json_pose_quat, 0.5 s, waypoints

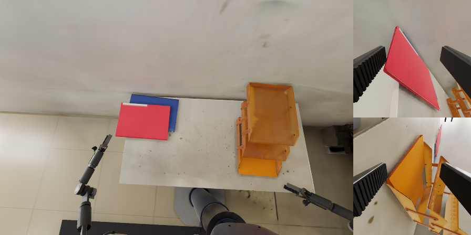R 196 -403 81, 42 81 -40, 20 35 92, 73. L 447 661 84, 94 -32 -11, -7 -51 86, 74. Camera 265 226 1119, 29 2 -96, 4 -100 0
{"right": {"position": [0.196, -0.403, 0.081], "rotation": [0.126, 0.203, 0.812, 0.533], "gripper": 0.073}, "left": {"position": [0.447, 0.661, 0.084], "rotation": [0.421, 0.698, 0.261, 0.516], "gripper": 0.074}}

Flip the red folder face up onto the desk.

{"right": {"gripper": 0.075}, "left": {"position": [0.434, 0.645, 0.026], "rotation": [0.549, 0.606, 0.383, 0.430], "gripper": 0.075}}
